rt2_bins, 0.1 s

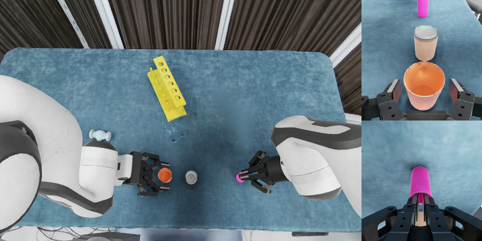R 294 -195 69, -6 57 -82, -100 -9 1, 7. L 272 66 26, 6 -81 -58, -100 -9 1, 66. Camera 137 -12 849, 39 5 -92, 9 -100 -2

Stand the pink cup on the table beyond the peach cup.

0 128 128 128 128 128 128 233 128 128 128 128 128 128 58
